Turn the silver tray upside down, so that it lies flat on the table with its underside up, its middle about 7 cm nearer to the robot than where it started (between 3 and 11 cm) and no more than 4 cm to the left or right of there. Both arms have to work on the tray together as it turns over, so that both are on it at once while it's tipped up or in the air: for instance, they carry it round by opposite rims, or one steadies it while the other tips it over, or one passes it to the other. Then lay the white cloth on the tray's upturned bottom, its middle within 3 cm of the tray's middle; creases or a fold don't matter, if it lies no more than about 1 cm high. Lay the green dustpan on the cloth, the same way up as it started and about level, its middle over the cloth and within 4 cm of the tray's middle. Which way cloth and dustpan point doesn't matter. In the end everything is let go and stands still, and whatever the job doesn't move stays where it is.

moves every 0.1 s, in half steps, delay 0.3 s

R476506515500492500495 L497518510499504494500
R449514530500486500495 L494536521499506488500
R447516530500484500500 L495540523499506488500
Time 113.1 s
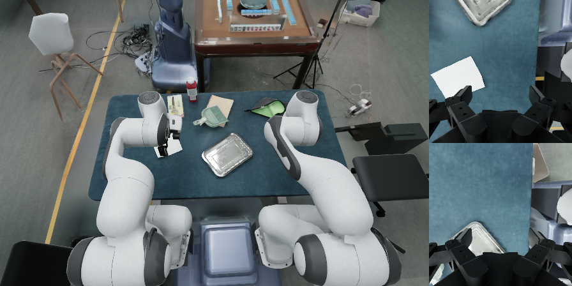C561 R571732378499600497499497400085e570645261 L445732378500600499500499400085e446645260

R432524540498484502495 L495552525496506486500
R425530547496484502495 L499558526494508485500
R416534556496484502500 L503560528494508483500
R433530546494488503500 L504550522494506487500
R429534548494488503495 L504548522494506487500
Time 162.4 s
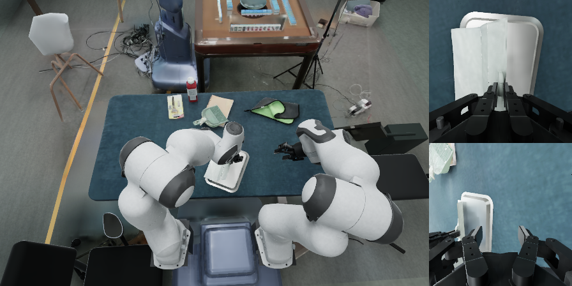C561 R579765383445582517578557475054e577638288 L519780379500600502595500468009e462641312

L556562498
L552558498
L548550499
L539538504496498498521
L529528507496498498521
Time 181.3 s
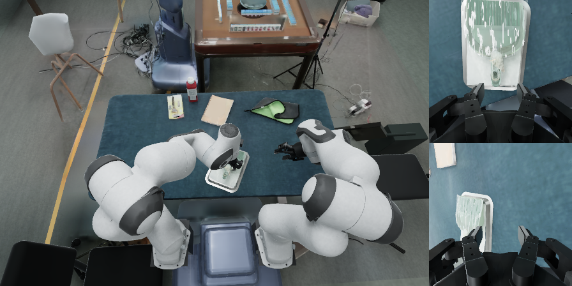C561 R579765383445582517578557475054e577638288 L514765366503600499594497467050e443637297

L498494502
L502492504
L504492504
L504494502
L502496500
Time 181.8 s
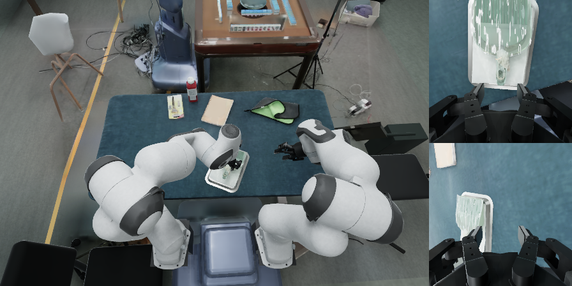C561 R579765383445582517578557475054e577638288 L512765366500600500595500469050e443637296

hold
hold
hold
hold
hold
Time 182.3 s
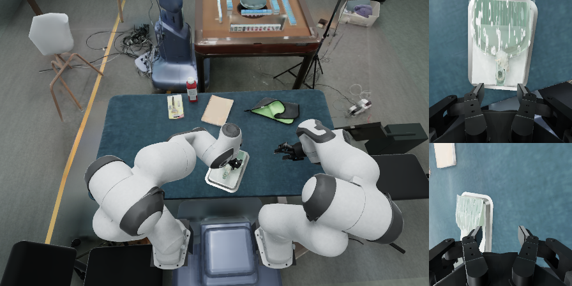C561 R579765383445582517578557475054e577638288 L513764367500600500595500469050e443637296

hold
hold
hold
hold
hold
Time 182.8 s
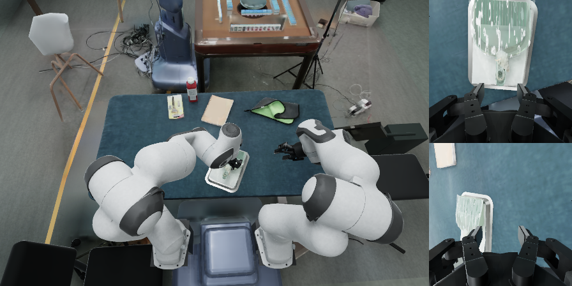C561 R579765383445582517578557475054e577638288 L513764367500600500595500469050e443637296

hold
hold
hold
hold
hold
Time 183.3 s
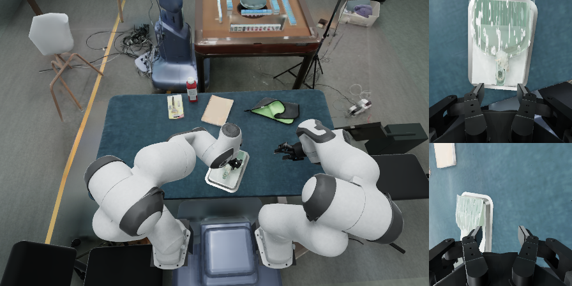C561 R579765383445582517578557475054e577638288 L513764367500600500595500469050e443637296

done
